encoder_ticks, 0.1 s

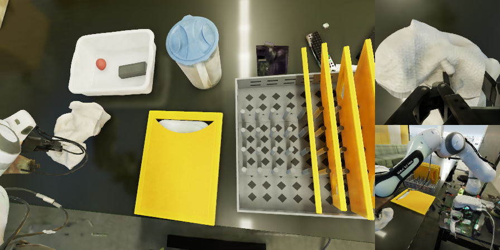R joints 22 54 26 -77 -25 125 49, 559 481 171, -1 1 -100, -6 100 1, 45. Camera 453 -195 906, 25 24 -94, 6 -97 -24
2297,2661,2341,1177,1767,3467,2606,45

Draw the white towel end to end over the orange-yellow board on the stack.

2323,2660,2323,1073,1740,3569,2674,7
